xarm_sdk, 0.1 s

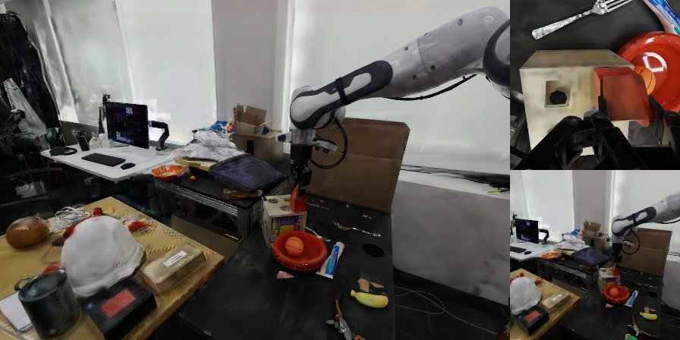R 751 -61 211, -12 8 -99, -85 50 14, 41. Camera 325 528 564, 70 -62 -36, -66 -75 1
arm.set_servo_cartesian([750.9, -60.5, 211.1, 171.7, 0.3, -120.6])
arm.set_gripper_position(398)

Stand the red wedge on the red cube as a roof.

arm.set_servo_cartesian([751.1, -60.4, 211.0, 171.7, 0.1, -120.6])
arm.set_gripper_position(80)
